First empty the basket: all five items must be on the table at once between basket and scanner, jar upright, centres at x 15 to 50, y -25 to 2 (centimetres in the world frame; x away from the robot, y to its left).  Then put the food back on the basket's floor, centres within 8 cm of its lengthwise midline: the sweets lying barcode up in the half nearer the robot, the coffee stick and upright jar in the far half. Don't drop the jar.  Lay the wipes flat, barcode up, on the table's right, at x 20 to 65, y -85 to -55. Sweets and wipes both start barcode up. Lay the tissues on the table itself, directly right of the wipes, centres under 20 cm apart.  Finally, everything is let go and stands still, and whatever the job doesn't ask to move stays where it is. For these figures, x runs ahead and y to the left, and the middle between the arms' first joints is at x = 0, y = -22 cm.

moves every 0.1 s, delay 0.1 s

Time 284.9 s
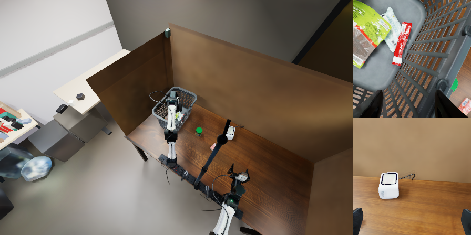C555 R622770315542499591591502458104 L503750434529590533596473490051

L494587509480520497500
L504589502481519498500
L507590501483518498500
L511586498486514499500
L516582496488512499500
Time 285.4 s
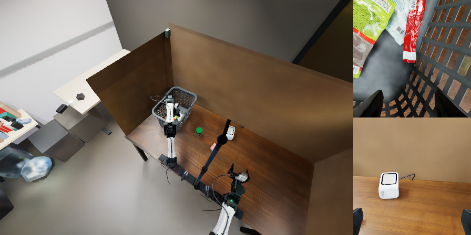C555 R622770315542499591591502458104 L501782438533594507592469477051

L517565494491508499500
L518551493493505498500
L512533494495503498500
L508523493494502499500
L506516494495502499500
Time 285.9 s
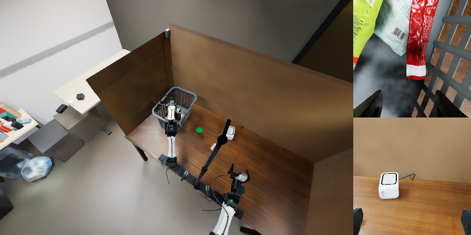C555 R622770315542499591591502458104 L505796438533594502591469474051

L506515495495502498500
L506515495495501498500
L506516495495502499500
L506515495496502499500
L504511496497501499500
L502505498
hold
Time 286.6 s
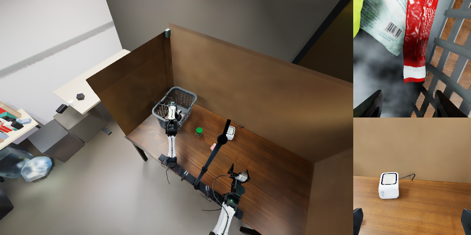C555 R622770315542499591591502458104 L506800436534594498591466474051

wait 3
L505502502500501500500
L510504503500502500500
L514508504500503500500
L515509505
L510509505
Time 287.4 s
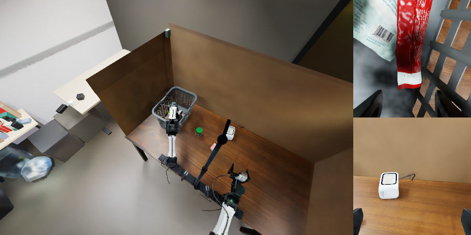C555 R622770315542499591591502458104 L510803437534594497590466471051

L507510503500501500500
L505513500
L504516498
L504516497
L504514497
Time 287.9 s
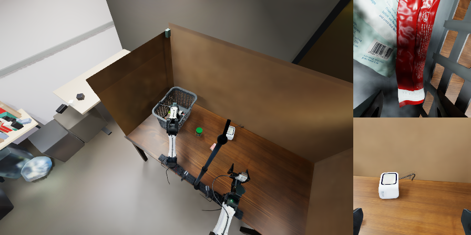C555 R622770315542499591591502458104 L510807438534594498589467470051

L504511497
L504509496
L504506496498500499495
L504505496498500499495
L504504497499500499492
